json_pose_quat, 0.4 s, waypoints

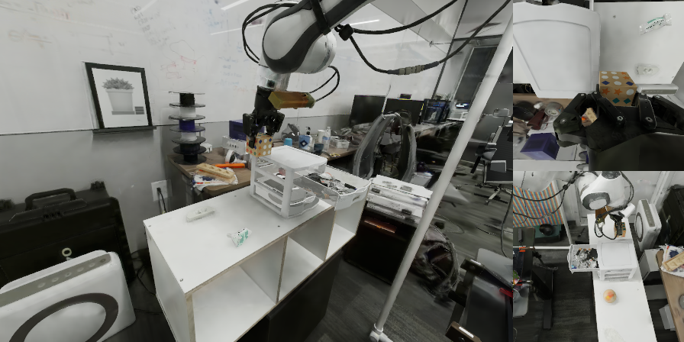R 740 113 521, 20 -2 -98, 1 100 -2, 58. Camera 267 523 687, 70 -60 -38, -63 -77 6
{"arm": {"position": [0.740, 0.113, 0.521], "rotation": [0.099, 0.004, 0.995, -0.009], "gripper": 0.058}}

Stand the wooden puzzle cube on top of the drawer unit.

{"arm": {"position": [0.728, 0.000, 0.530], "rotation": [0.085, 0.049, 0.995, -0.007], "gripper": 0.018}}
